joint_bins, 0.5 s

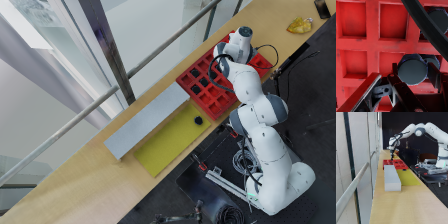R joints -7 54 -35 -81 36 127 -55, 616 -394 82, 1 -2 -100, -7 100 -2, 48. Camera 341 362 1466, 20 -19 -96, -67 -74 1

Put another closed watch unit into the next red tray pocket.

120 139 129 146 129 122 129 22
